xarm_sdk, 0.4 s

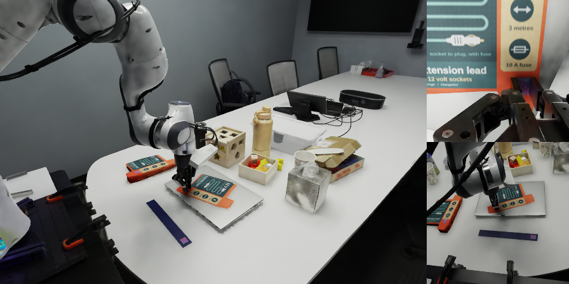R 549 26 43, 2 1 -100, -94 -34 -2, 18. Camera 123 -661 629, 57 69 -44, 77 -64 -2
arm.set_servo_cartesian([548.7, 25.8, 43.0, -178.9, 0.3, -70.1])
arm.set_gripper_position(170)

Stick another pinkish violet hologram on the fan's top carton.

arm.set_servo_cartesian([552.5, 24.8, 44.9, -179.1, -0.1, -70.6])
arm.set_gripper_position(0)
